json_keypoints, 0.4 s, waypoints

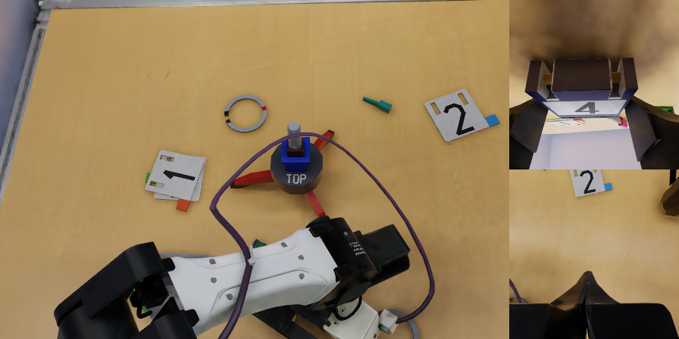R 298 -262 219, 76 14 -64, 18 -98 0, 0. L 219 59 20, 12 23 -97, -87 49 1, 83. Camera 2 -2 854, 43 12 -90, 6 -99 -10
{"right": {"points": [206.9, -278.9, 295.4, 295.8, -252.6, 218.5, 299.4, -272.3, 218.5]}, "left": {"points": [204.2, 31.4, 136.2, 173.6, 84.3, 20.7, 263.8, 34.0, 20.0]}}

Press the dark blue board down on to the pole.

{"right": {"points": [207.0, -278.9, 295.6, 295.7, -252.6, 218.6, 299.4, -272.3, 218.6]}, "left": {"points": [205.3, 35.0, 130.9, 174.0, 88.0, 15.3, 265.7, 37.2, 14.7]}}
